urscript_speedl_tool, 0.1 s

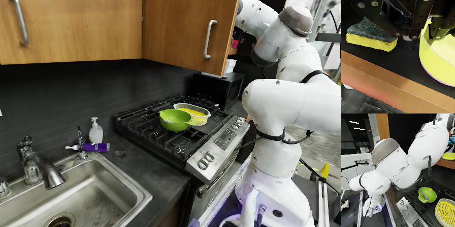R -82 2 951, -35 89 29, 28 -20 94, 14. Camera 727, 4 41 91, 100 -9 0

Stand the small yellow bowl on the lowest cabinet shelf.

speedl(in_tool([-0.002, -0.001, -0.002, 0.00, 0.00, 0.00]), a=5)
rq_move(164)
